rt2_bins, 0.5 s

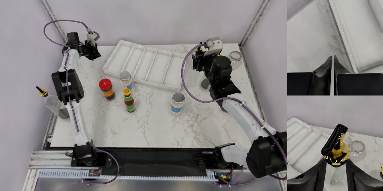R 409 -195 296, 97 23 -8, 24 -97 0, 28. L 607 338 91, 63 -52 -58, -63 -78 1, 0. Camera -174 0 949, 49 6 -87, 2 -100 -5

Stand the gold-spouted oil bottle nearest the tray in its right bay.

0 175 157 133 128 128 127 255 128 128 128 128 128 128 255
